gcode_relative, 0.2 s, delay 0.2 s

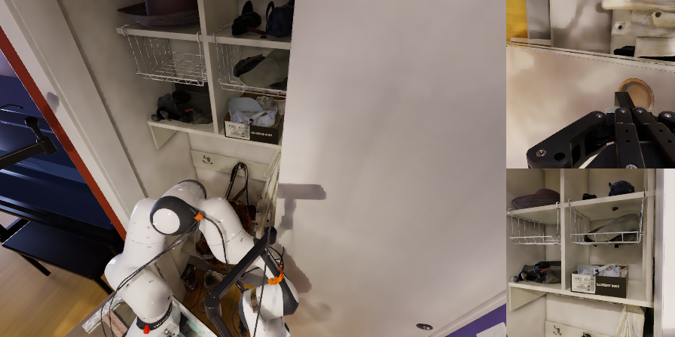R 321 -327 -482, 67 29 -68, 64 24 73, 0. Camera -68 -495 575, 62 42 -66, 57 -82 0

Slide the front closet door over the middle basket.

G91 G1 X0.0 Y0.0 Z0.0 A0.0 B0.0 C0.0 S0.0
